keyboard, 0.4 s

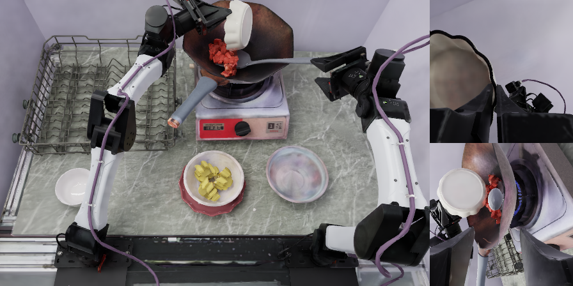R 293 651 580, -23 41 88, 38 87 -30, 53. L 54 623 750, 85 -28 45, -11 -92 -37, 6. Camera 956, 4 87 48, 100 -4 0

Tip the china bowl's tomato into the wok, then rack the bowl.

L> a9 f3 w11 k4 l4 x6
